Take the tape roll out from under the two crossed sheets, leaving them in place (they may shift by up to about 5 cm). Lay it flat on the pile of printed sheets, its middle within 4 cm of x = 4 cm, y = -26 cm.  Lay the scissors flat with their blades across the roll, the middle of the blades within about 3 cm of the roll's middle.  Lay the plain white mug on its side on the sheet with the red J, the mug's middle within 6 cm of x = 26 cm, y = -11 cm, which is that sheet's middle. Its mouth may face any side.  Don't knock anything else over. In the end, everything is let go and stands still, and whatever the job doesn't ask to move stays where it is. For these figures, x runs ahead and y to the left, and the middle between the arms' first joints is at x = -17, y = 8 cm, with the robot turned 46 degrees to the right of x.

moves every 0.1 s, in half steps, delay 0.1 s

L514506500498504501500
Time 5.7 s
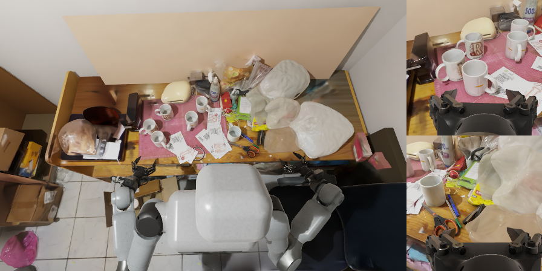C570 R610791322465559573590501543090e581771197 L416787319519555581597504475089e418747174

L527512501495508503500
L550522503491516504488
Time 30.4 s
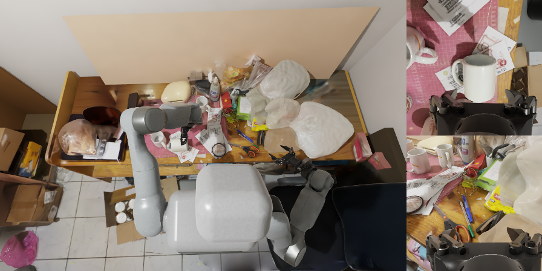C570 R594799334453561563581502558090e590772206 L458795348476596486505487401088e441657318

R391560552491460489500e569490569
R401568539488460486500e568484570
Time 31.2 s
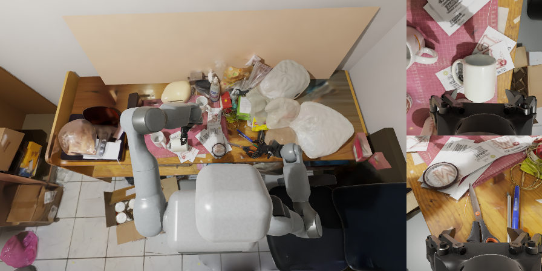C570 R565825343445579528548502588090e612765229 L458795348476596487505487401088e441657318

R499512498497496495500e509494511
hold
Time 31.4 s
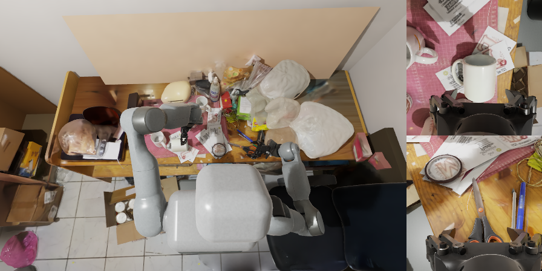C570 R564828342447581525545502589090e613764231 L458795348476596487505487401088e441657318

hold
hold
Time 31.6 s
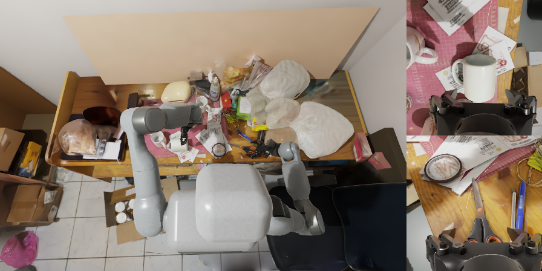C570 R564828342447581525545502589090e614764231 L458795348476596487505487401088e441657318

hold
R498504501500500500464
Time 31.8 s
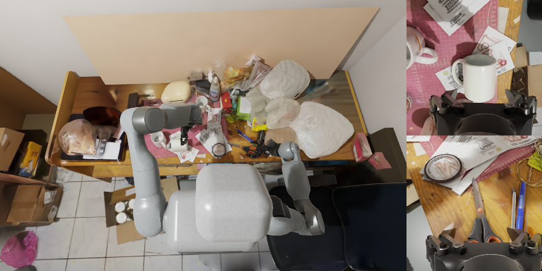C570 R564828342447581525545502589090e614764231 L458795348476596487505487401088e441657318

R496506501500500500464
R494508502500502500474
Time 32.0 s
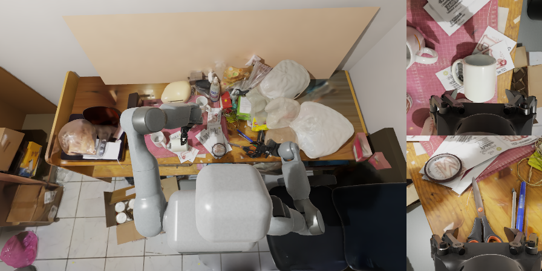C570 R564828342447581525545502589071e614764232 L458795348476596487505487401088e441657318

R492510503500502500492e508492502
R491510504e511490502
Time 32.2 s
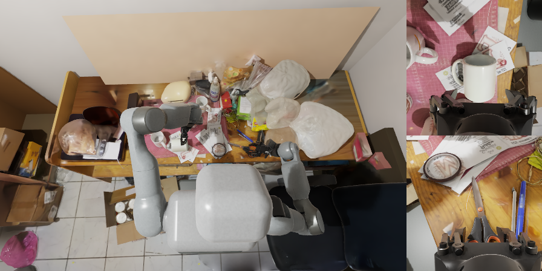C570 R564829343447581525546502589055e614764232 L458795348476596487505487401088e441657318

R496510501
R497508502
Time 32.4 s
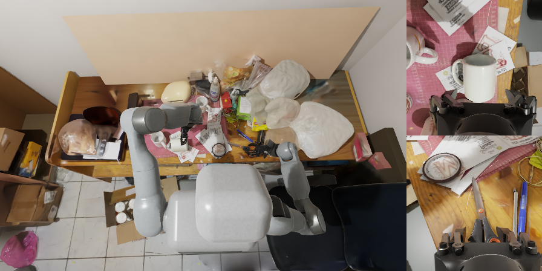C570 R563830343447581525546502589055e615763232 L458795348476596487505487401088e441657318

R495508503
R493510504
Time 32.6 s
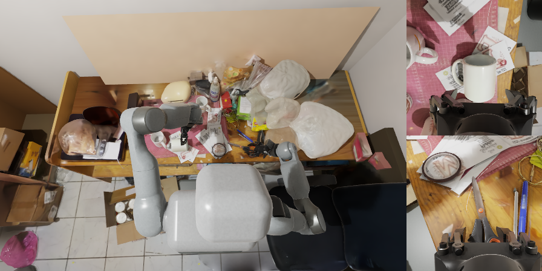C570 R563831343447581525546502589055e615763232 L458795348476596487505487401088e441657318

R492508503
R492508503
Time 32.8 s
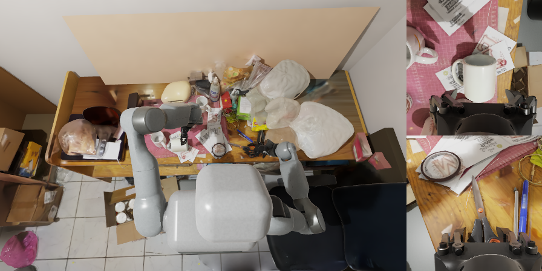C570 R562832343447581525546502589055e614764233 L458795348476596487505487401088e441657318

R492508505
R492508505
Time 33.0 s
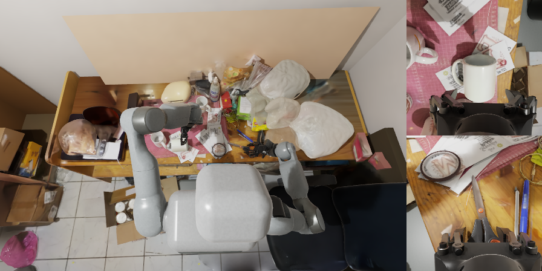C570 R562832343448581525546502589055e614764233 L458795348476596487505487401088e441657318

R492508503
R492508503
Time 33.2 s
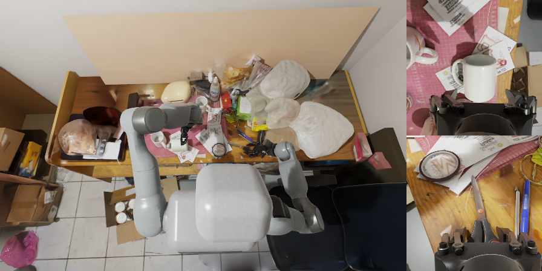C570 R561833344448581525546502589055e614764233 L458795348476596487505487401088e441657318

R492508503
R492510503
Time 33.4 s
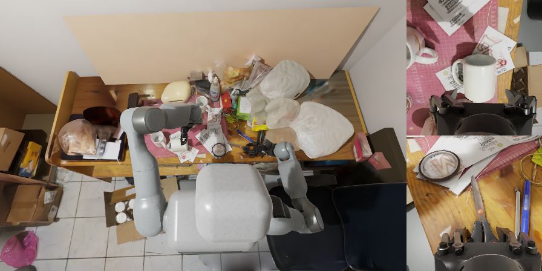C570 R561833344447581525546502589055e613765234 L458795348476596487505487401088e441657318

R493512500
R500500500
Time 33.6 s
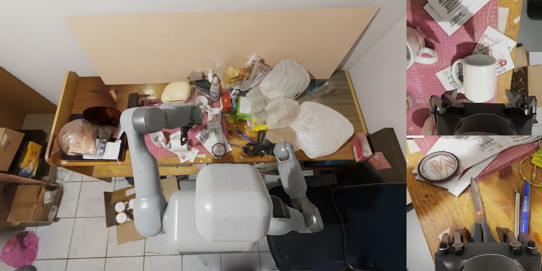C570 R560833345447581526546502589055e613765234 L458795348476596487505487401088e441657318

R500500500
hold
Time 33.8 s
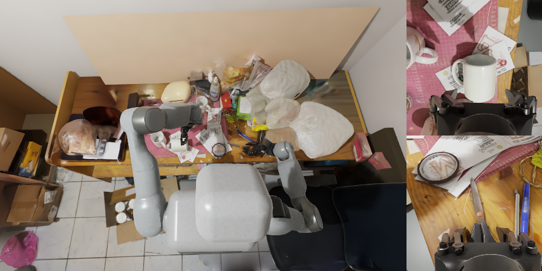C570 R560833345447581525546502589055e613765234 L458795348476596487505487401088e441657318

hold
R500500500500500500460
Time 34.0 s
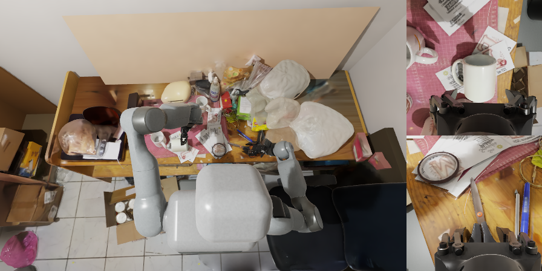C570 R560833345447581525546502589055e613765234 L458795348476596487505487401088e441657318

R500498500500500500460
R500498500500500500460
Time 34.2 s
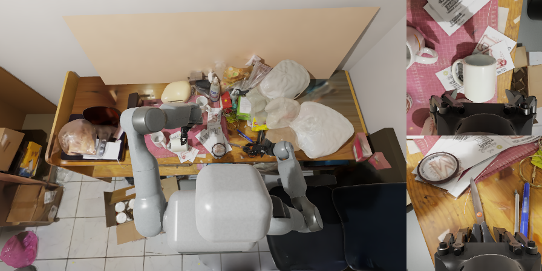C570 R560833345447581525546502589038e613765234 L458795348476596487505487401088e441657318

R500498500500500500463
R500500500500500500463
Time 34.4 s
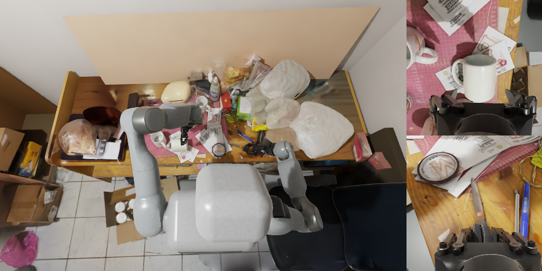C570 R560833345447581525546502589038e613765234 L458795348476596487505487401088e441657318

R500500500502500499463
hold
hold
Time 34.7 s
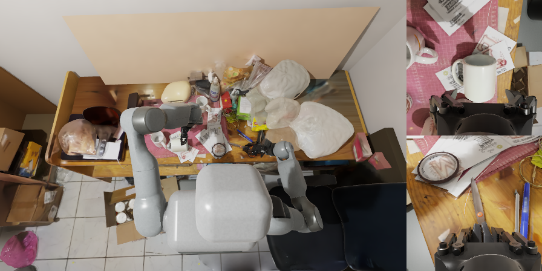C570 R560833345447581525546502589037e613765234 L458795348476596487505487401088e441657318

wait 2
R497490499501498502490
R494480499
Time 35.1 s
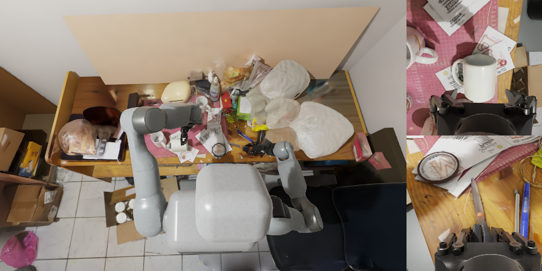C570 R560833345447581525546502589037e613765234 L458795348476596487505487401088e441657318

R477462498501492502490
R461452495501486504490
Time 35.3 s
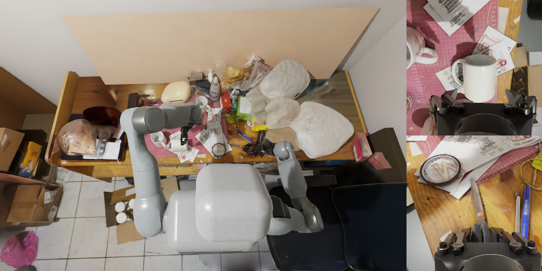C570 R559831344446581525545502590037e613765234 L458795348476596487505487401088e441657318

R471466500502490503490
R492488503
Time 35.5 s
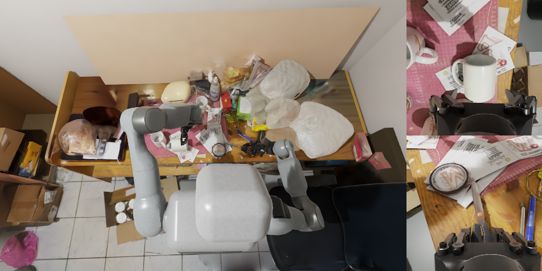C570 R555827344444580522541503591037e614764236 L458795348476596487505487401088e441657318

hold
hold
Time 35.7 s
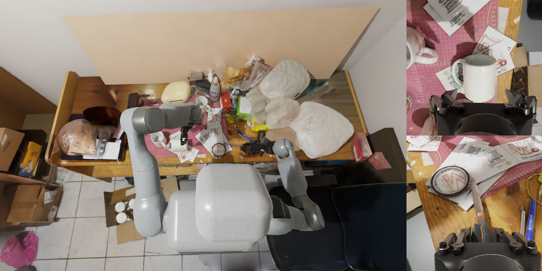C570 R555826344444580522540502592037e614764236 L458795348476596487505487401088e441657318

R489498498
R480498494501498502490
R456498488501496504490
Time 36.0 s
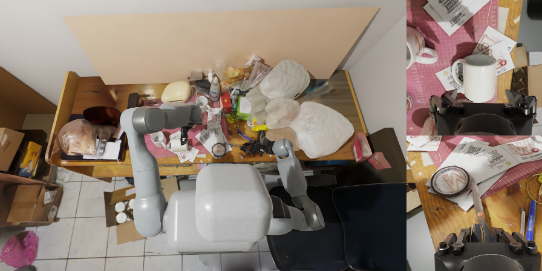C570 R554826344444580523540502592037e614764236 L458795348476596487505487401088e441657318

R439500483502496506490
R432498480500496507490
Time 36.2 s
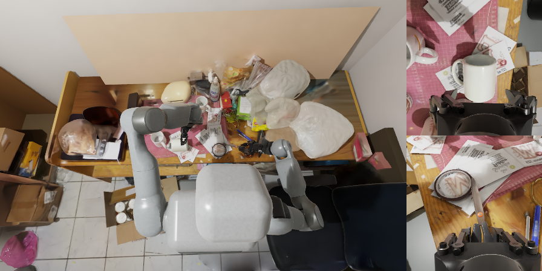C570 R550826343443579522539502592037e613765236 L458795348476596487505487401088e441657318

R440500482499496506490
R451500487
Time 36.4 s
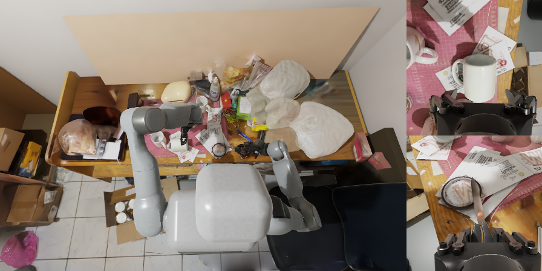C570 R544826341441578521537503593037e612767235 L458795348476596487505487401088e441657318

R468498492502498503490
R478506495e476518492
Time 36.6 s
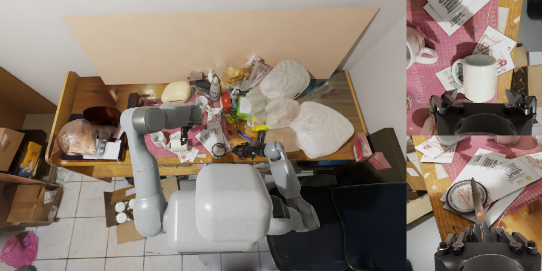C570 R540826340440577521537503593037e610768235 L458795348476596487505487401088e441657318

R482514495e471522493
R481514496
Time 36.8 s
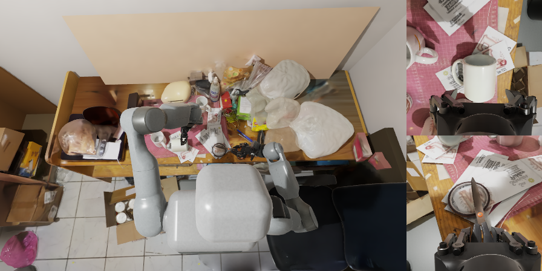C570 R538827339440577521536502593037e609769234 L458795348476596487505487401088e441657318

R483512497
R488512496499500503490
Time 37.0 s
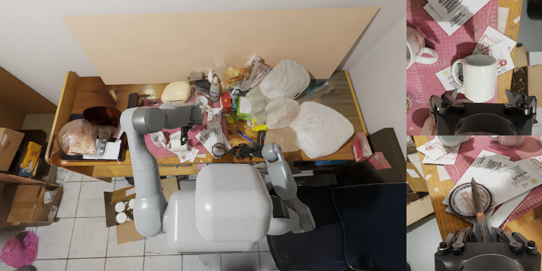C570 R537828339440577522536502593037e607770234 L458795348476596487505487401088e441657318

R488512496
R491512497e478516495
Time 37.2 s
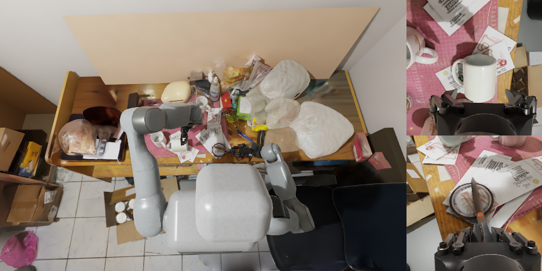C570 R536829339439577522536502593037e606771233 L458795348476596487505487401088e441657318

R490510495e475516495
R489506498
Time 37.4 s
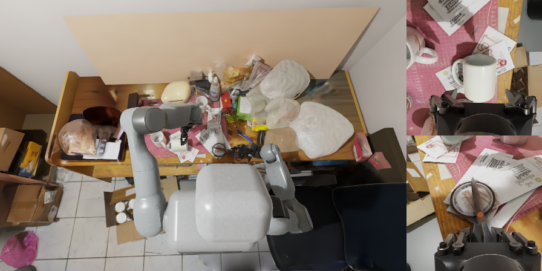C570 R535830338439577521536503593037e604772233 L458795348476596487505487401088e441657318

R492506498
R496504501
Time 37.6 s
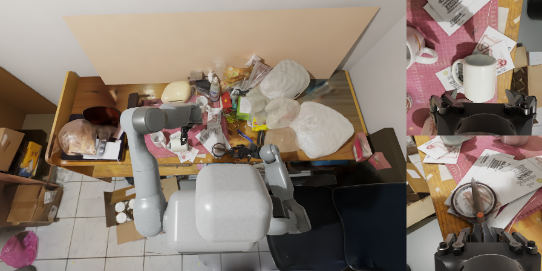C570 R534830338439576521536503593037e603773233 L458795348476596487505487401088e441657318

R497502499
hold
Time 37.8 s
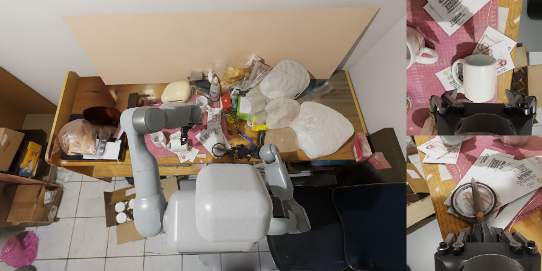C570 R534831338439576521536503593037e603773233 L458795348476596487505487401088e441657318

hold
R497500499501498502516
R499500498501498502516
R499502498498500501514
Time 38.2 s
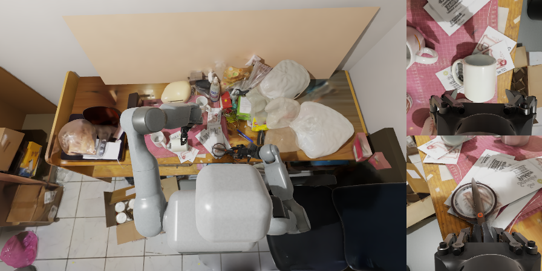C570 R534831338439576521536502593043e603773233 L458795348476596487505487401088e441657318

R500502500498500501505
hold
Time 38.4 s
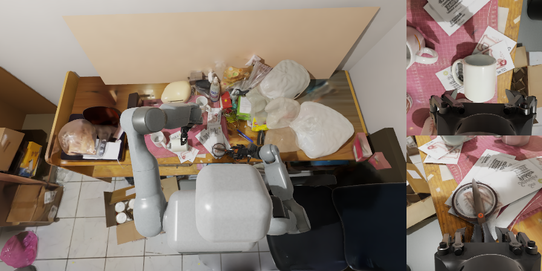C570 R534831338438576521536503593051e603773233 L458795348476596487505487401088e441657318

hold
hold
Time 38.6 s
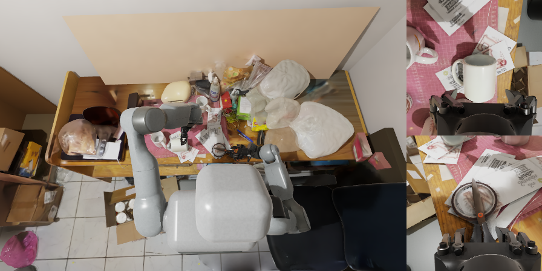C570 R534831338438576521536503593052e603773233 L458795348476596487505487401088e441657318

R508490497
R516482495
R536460489501500497507
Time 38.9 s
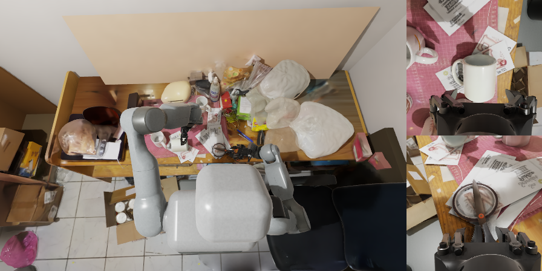C570 R535829338438575521535504593052e604772232 L458795348476596487505487401088e441657318

R551444483501500497507
R566430481502500499526
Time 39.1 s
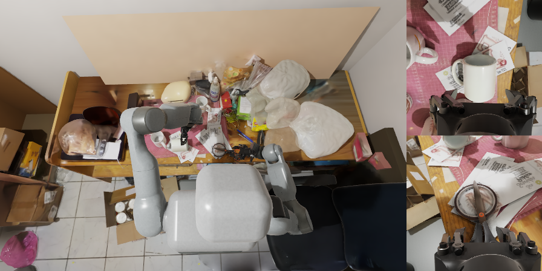C570 R537825336438575520535504594056e605771231 L458795348476596487505487401088e441657318

R575426475501502497522
R560444482501502497524e563438480
